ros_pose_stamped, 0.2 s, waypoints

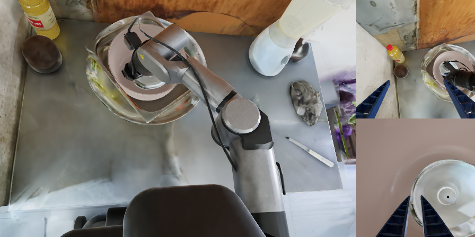R 536 11 91, 20 21 -96, 50 -86 -9, 19. L 540 215 510, 58 -9 -81, -16 -99 0, 101. Camera 150 39 880, 27 -21 -94, -5 -98 20
right_pose: {position: {x: 0.5355, y: 0.0109, z: 0.0914}, orientation: {x: -0.957, y: -0.249, z: -0.127, w: 0.078}}
right_gripper: {position: 0.0193}
left_pose: {position: {x: 0.5404, y: 0.2151, z: 0.5101}, orientation: {x: 0.948, y: -0.077, z: 0.308, w: 0.023}}
left_gripper: {position: 0.1010}

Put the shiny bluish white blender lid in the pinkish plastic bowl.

right_pose: {position: {x: 0.5354, y: 0.0097, z: 0.0897}, orientation: {x: -0.957, y: -0.249, z: -0.127, w: 0.078}}
right_gripper: {position: 0.0202}
